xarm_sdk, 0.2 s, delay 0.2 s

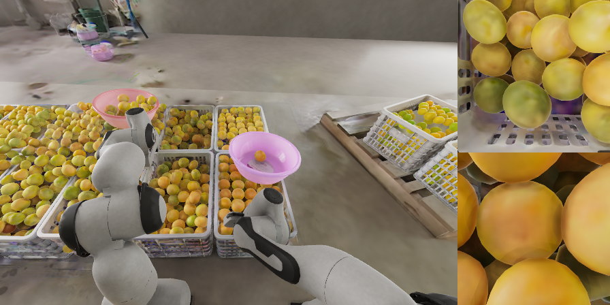R 273 10 265, -1 28 -96, 9 -96 -28, 56. L 580 474 352, 4 0 -100, -100 -8 -4, 78. Camera -69 64 1083, 69 3 -72, 6 -100 1
right.set_servo_cartesian([273.0, 10.1, 264.6, -163.6, -1.0, 4.8])
right.set_gripper_position(610)
left.set_servo_cartesian([579.9, 474.0, 352.2, -177.5, -0.2, -85.5])
left.set_gripper_position(850)

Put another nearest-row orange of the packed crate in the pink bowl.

right.set_servo_cartesian([273.0, 10.1, 264.5, -163.6, -1.2, 4.8])
right.set_gripper_position(534)
left.set_gripper_position(845)
